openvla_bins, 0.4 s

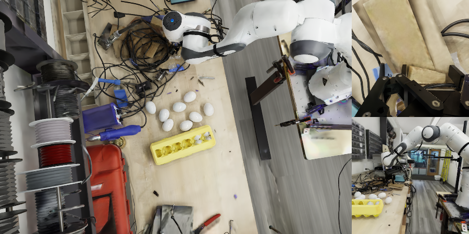R 20 -342 1298, 10 0 100, -49 87 5, 77. Camera 1263, 0 -16 -99

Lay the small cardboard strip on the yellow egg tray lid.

128 128 128 129 128 128 163
